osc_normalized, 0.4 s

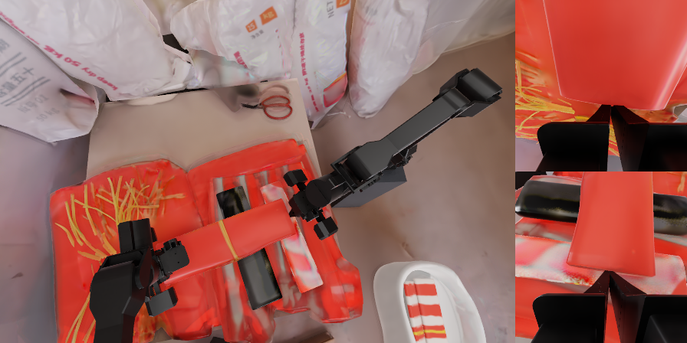R 136 -87 523, 25 55 -79, 91 -40 0, 0. L 327 242 526, 20 8 -98, -88 45 -14, 0. Camera 133 65 1184, 22 -27 -94, -78 -63 -1

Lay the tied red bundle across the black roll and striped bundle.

[-0.267, -0.238, -0.018, -0.077, 0.032, 0.023, 1.00, -0.247, -0.255, -0.013, 0.000, -0.005, -0.020, 1.00]
